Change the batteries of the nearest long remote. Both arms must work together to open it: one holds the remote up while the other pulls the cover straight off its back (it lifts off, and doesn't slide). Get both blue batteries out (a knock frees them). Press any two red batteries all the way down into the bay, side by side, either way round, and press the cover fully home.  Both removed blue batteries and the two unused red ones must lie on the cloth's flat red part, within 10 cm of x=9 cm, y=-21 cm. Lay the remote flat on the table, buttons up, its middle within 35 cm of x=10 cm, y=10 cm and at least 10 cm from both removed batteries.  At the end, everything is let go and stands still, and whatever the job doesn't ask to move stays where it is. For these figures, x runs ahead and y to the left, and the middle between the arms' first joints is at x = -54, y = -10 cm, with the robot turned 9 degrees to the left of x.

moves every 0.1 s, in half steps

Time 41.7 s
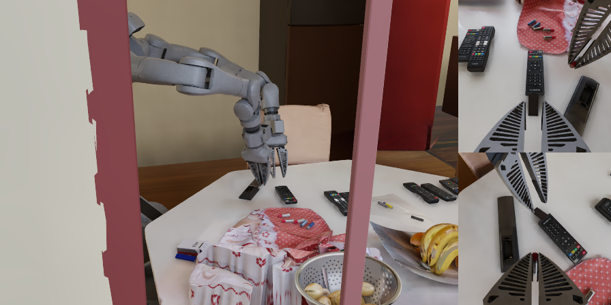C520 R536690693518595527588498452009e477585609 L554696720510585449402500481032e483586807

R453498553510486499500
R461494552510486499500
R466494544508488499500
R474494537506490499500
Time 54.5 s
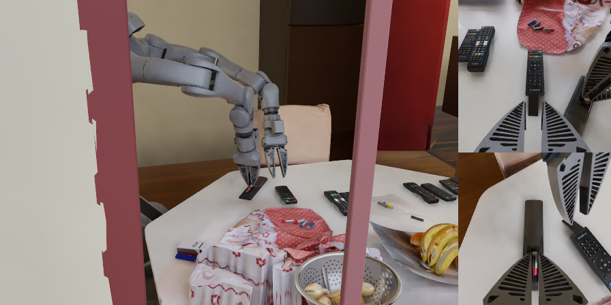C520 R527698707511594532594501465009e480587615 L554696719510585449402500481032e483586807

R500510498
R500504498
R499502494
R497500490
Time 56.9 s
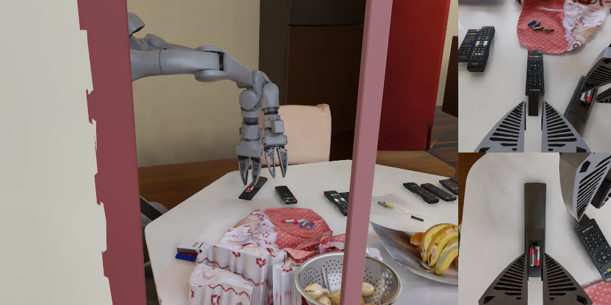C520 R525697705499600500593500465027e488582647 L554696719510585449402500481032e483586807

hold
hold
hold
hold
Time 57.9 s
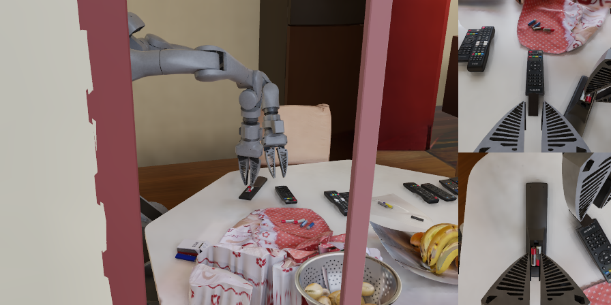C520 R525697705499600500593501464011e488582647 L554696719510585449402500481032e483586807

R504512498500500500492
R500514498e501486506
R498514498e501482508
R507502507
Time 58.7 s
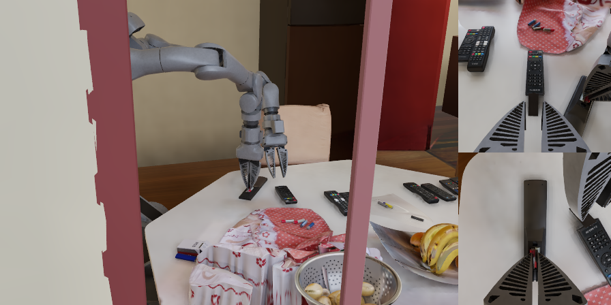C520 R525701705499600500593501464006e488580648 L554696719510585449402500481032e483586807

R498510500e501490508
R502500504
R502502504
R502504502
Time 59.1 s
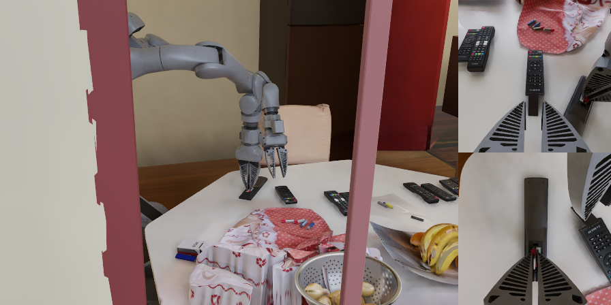C520 R525702705499600500593501465006e488579649 L554696719510585449402500481032e483586807

R500504502
R500506500
R500506500
R500506500
R498508500
R498510500
R498510500e501496506
R500500500
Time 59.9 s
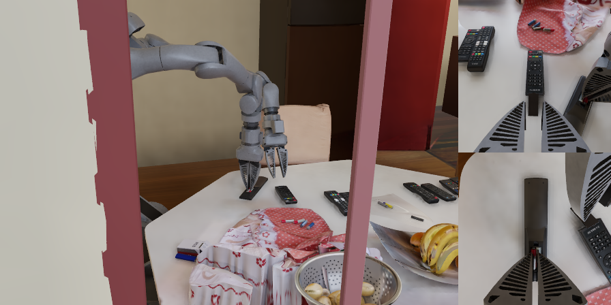C520 R525701705499600500593501464006e488579649 L554696719510585449402500481032e483586807

R500500500
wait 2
R498498500
R498494500
R498496496
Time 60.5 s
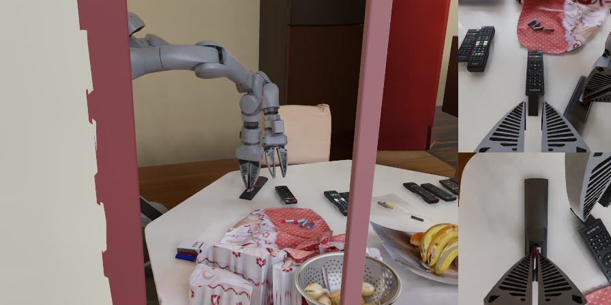C520 R525701705498600500593502464006e488579649 L554696719510585449402500481032e483586807

R497496490
R499496488
R499496488
R497496490e501480492
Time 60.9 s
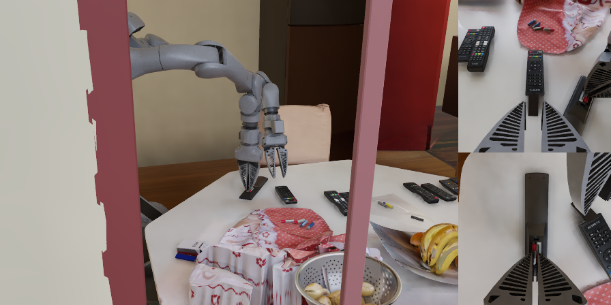C520 R524701703498600500593502464006e488578647 L554696719510585449402500481032e483586807

R499496494e500480496
R504496500
hold
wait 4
R500500498
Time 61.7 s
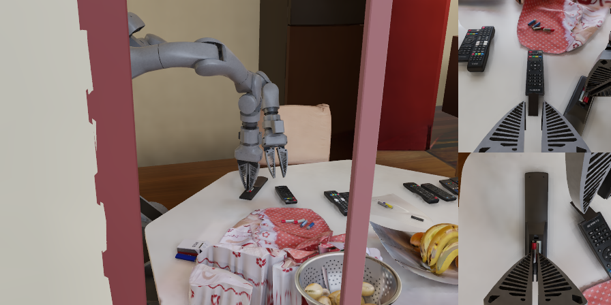C520 R524701702498600500593501465006e488576646 L554696719510585449402500481032e483586807

R500502496500500498500
R500504496
R500504498
R500504498
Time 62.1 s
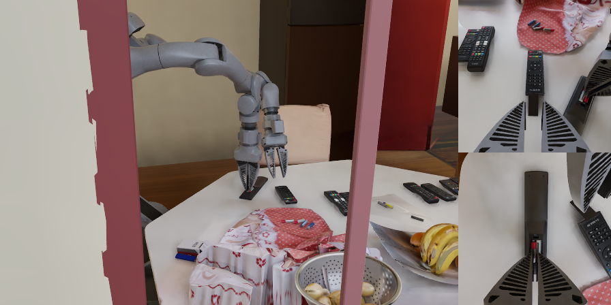C520 R524701702499600500594500465006e488576646 L554696719510585449402500481032e483586807

R500506498
R500506500
R500506500
R498508500
R498508498
R498506498
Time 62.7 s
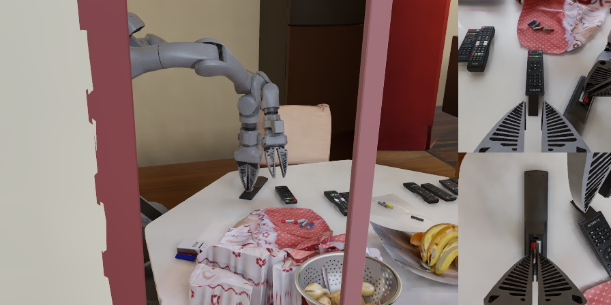C520 R524702702499600500593501464006e488576646 L554696719510585449402500481032e483586807

R500506498
R500508498
R500508498
R500510498
R500510498
R500500500
hold
R500500500
R500498498
R500496498
hold
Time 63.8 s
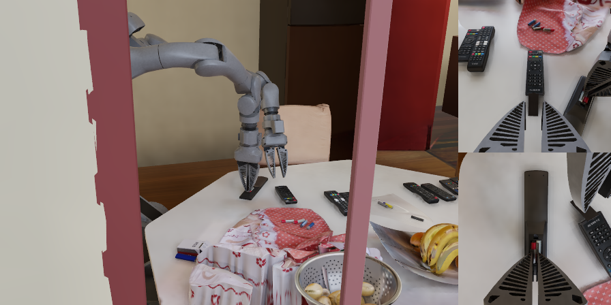C520 R524702702499600500593501464006e488576646 L554696719510585449402500481032e483586807

R500490498
R500482498
R500472500500500500520
R498466502500502500520
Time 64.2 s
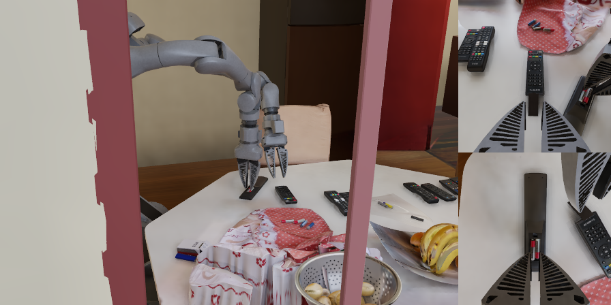C520 R524698702499600500593500464019e488574646 L554696719510585449402500481032e483586807

R500476502500502500511
R502490500
hold
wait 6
R500470496510504503500 L502514500508502501500
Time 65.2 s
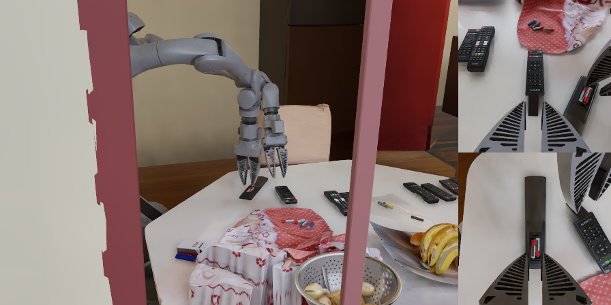C520 R523695702499600501593501464025e488571644 L554697720509586450402500482032e483586806

R499440492519508504500 L506526497516504502500
R507448493514508503500 L510516495514502501500
R505466491521510504540 L513514489508502499500
R499472492531514505540 L513528489508502499500
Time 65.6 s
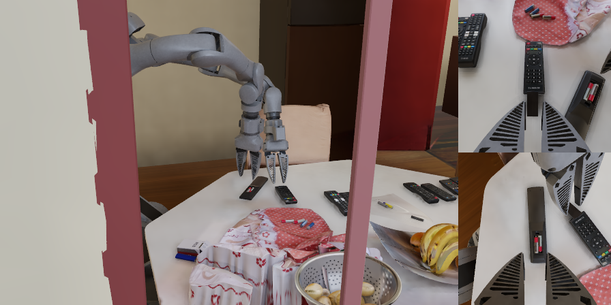C520 R523686701496599515590510458052e485567631 L554703718507590457401500483032e487587800

R506470483533516505531 L509522489
R506470481533516505513 L505512493
R506472479533518507506e455524400 L506508499
R506470479535518506500e450532407 L502508502
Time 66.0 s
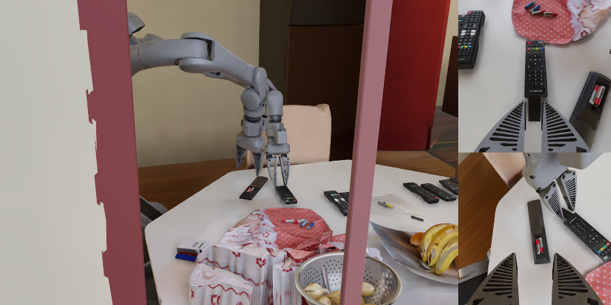C520 R524679697495592538585524453072e478568611 L555705717507590458401500484032e489588798

R502474482535518506500 L500506502500500498485
R502474482535518506500 L498506502500500500485
R502476480533518509500 L496504500500500500493
R504476481533516509500 L498504500
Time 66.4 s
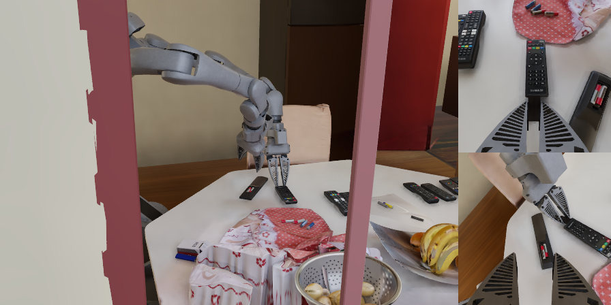C520 R524672695497580561577541451072e467574596 L555705717508590458401501483022e489588798

R504474481533516507500 L496486504
R506476479533518507500 L495468511
R504476479533518507500 L497452512502500500506
R504476479533518509500 L503440510502502498500
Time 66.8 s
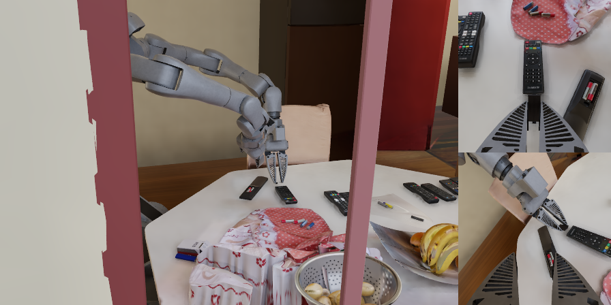C520 R526665692501563578570555454072e457580588 L553700719507591459401500484022e488586800

R504472481533518509500 L490450503506508497500
R506474479533516509500e453544477 L478464498512514497500
R506474481533516509500e456546482 L473478495514518497500
R506478479533518509500 L477482488514518497500e510490485
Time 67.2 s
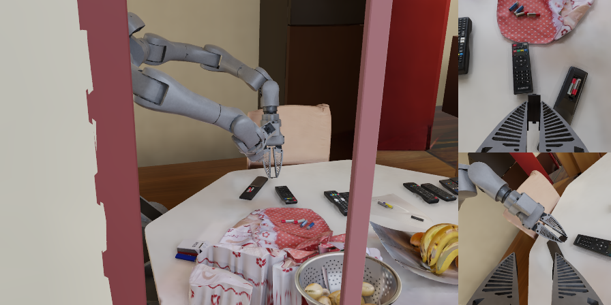C520 R527658689508542590562569462072e448588584 L548696718504594466400502495022e489581800

R506474481533518509500 L476486486516518496500e514492480
R510470481533518507500 L468492483514518499500
R510468483533516507500 L470492483514518497500
R510468483533516509500 L476488482516518496500
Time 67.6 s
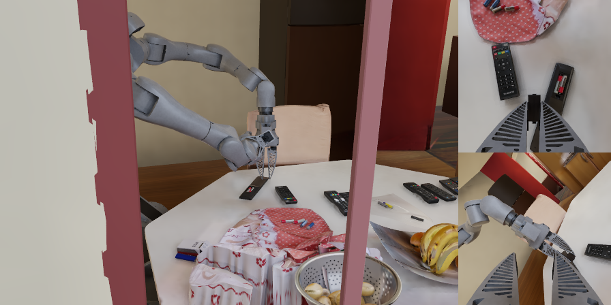C520 R529650686517520596554580474072e442593582 L540696716500597476400502508022e492580795

R510470483531516509500 L476490482516520496500
R510470483531518507500 L478490480514520495500
R512468483533518507500 L476492480514518497500
R509468485533516507500 L476492480516518496500
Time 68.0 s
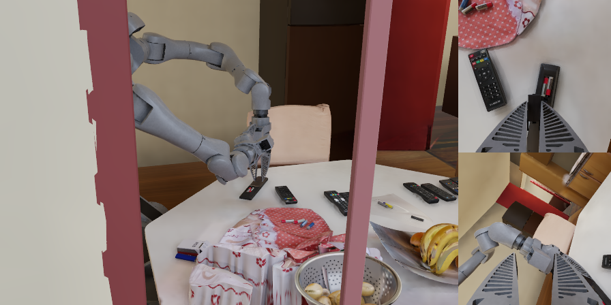C520 R532642683528501596548587486072e438597581 L534697713498599485402501520022e495578788

R509470487529514507500 L480492480514518495500
R507476489525512505500 L484492482510516495500
R503480494521510504500 L488492485508512497500
R500494496510504503500 L497492492506506497500
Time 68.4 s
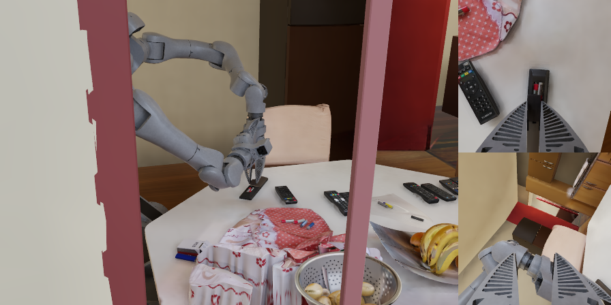C520 R534636681537484592544590498072e435600581 L528697710498600493405500531022e498576781

R500494496508504503500 L501492494506504497500
R504490496510506503500 L502494496506504497500
R502492496510504503500 L501492494504506498500
R502494496508504501500 L502492496504504498500e504478481
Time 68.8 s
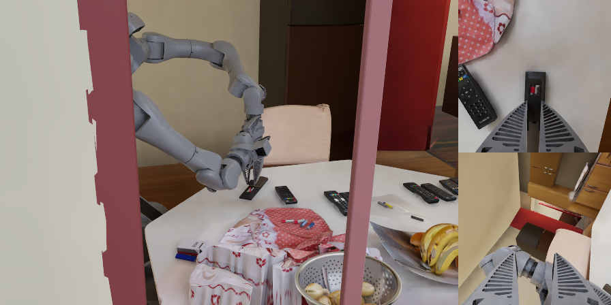C520 R535633680540479589542591503072e435601581 L526698709498600497406499534022e498575777

R502494498508504501500 L504494496504504496500e504476481
R500494498508504501500 L505490491502504496500
R500494498508502501500e490516501 L501490494502504498500
R500496498506502501500e492514501 L500492496504504500500
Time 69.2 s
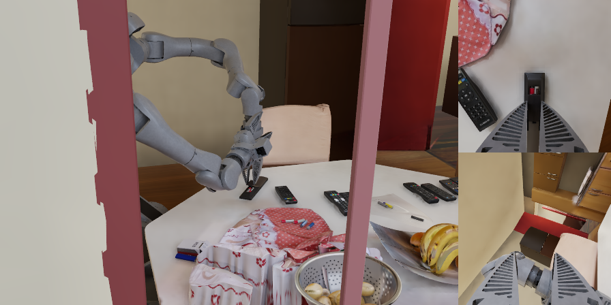C520 R536630680542474587543590507072e434602582 L526698708499600499407499537022e499573774

R492514499503502506500 L502492496
R494510499 L508492497
R498508498 L508492501
R498510500 L508492501
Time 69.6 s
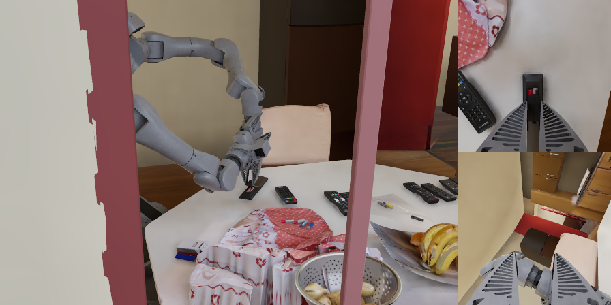C520 R535631679543473586541591508072e433603582 L526698708499600500407499538022e499572773

R498510500 L506494501
R498506500 L504496502
L502498500
L502498500
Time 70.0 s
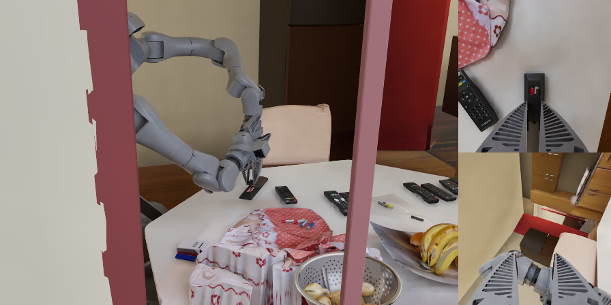C520 R535631679543474586541591507072e433603582 L526697708499600500407499538022e499572773

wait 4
L498502496
L497506494
L497508492
L495510492
L491512491
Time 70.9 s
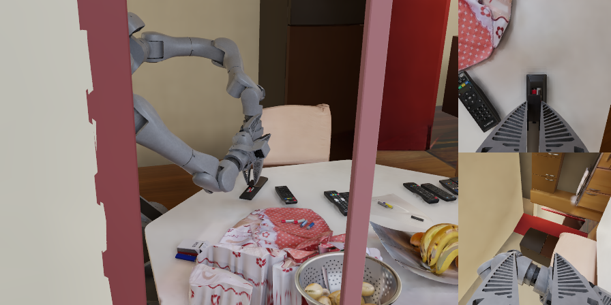C520 R535631679543474586541591507072e433603582 L527697707500600500407500538022e499572772

L489514491
L487516491
L489514493
L489516495
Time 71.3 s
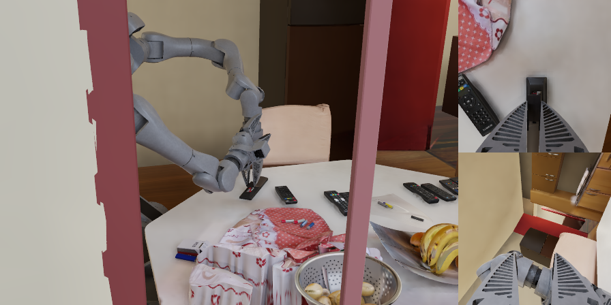C520 R535631679543474586541591507072e433603582 L526698705500600500407500538022e500573770

L489516495
L490518497
L492518497
L492516499
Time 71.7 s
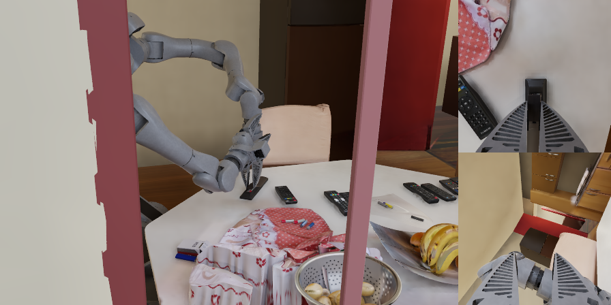C520 R535631679543474586541591507072e433603582 L526700705500600500407500538022e500574770

L492516499e500500498
L494516499e500500498
L498508496
L498506496
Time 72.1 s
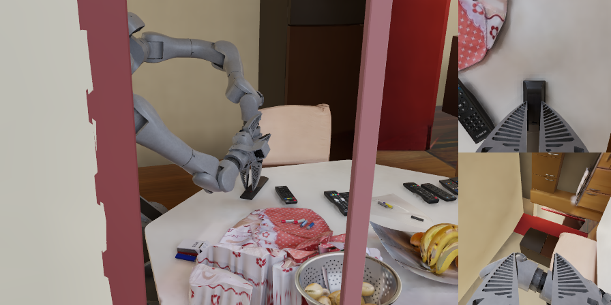C520 R535631679543474586541591507072e433603582 L525702705500600501407499537022e500575769

L498506498
L496508498
L496508496
L496508496
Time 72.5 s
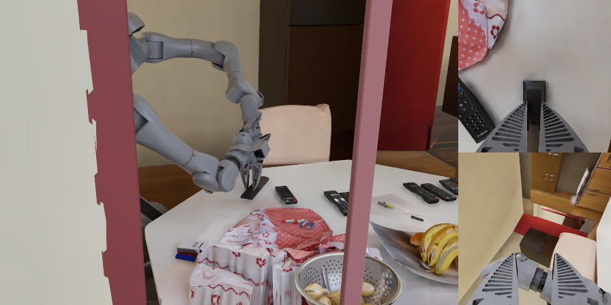C520 R535631679543474586541591507072e433603582 L526702705500600500407500537022e500575769

L494510499
L494510499
L492510499
L492512499
L492512499
L492512499
L492514499
L490514499
L500500500500500500500
hold
L498500500
L498498500
hold
L500498500500500500514
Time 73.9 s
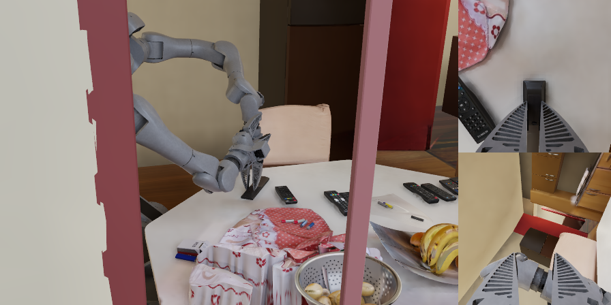C520 R535631679543474586541591507072e433603582 L526702705500600500407500537022e500575769

L500498500500500500509
L500490500
L500484500
L500484500500500500491
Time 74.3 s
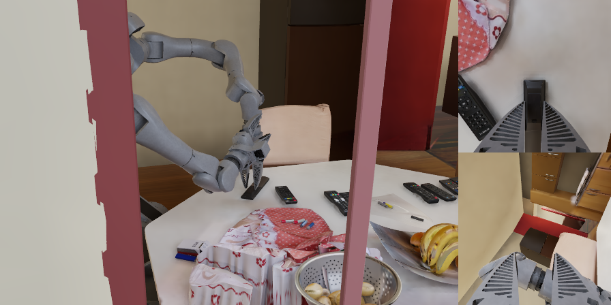C520 R535631679543474586541591507072e433603582 L526701705500600500407500537031e500574769

L500488500500500500491
L500492498
L498496498
hold
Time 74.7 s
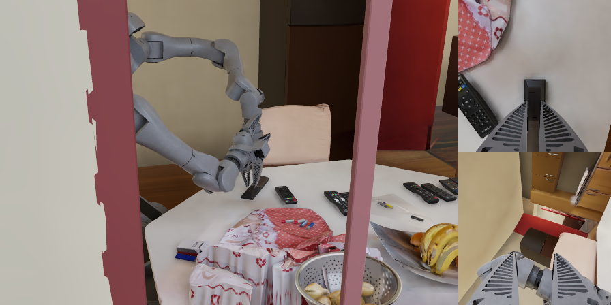C520 R535631679543474586541591507072e433603582 L527699705501600501407500537021e500573769

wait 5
L502500502498502502490
L502500504498504502490
L504508504
L504512502
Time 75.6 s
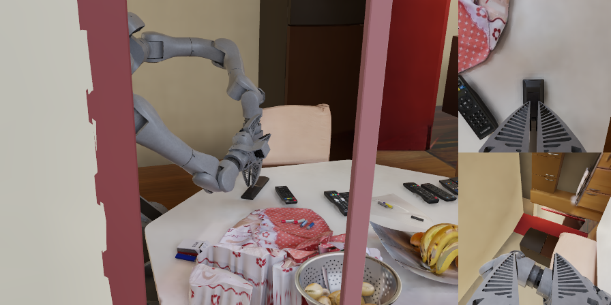C520 R535631679543474586541591507072e433603582 L526699705499600500408499538011e500573770

L504514502
L502514500
L498514500
L496516500
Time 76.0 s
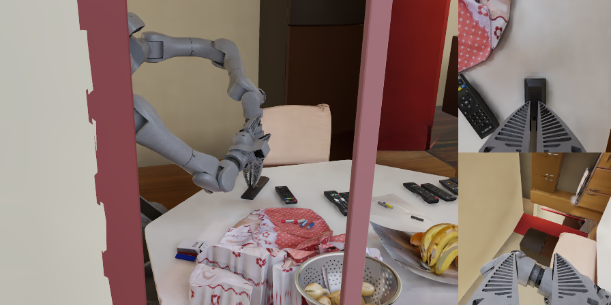C520 R535631679543474586541591507072e433603582 L527700705500600500408500538011e500573770

L496516500
L496516500
L498514498
L498514498
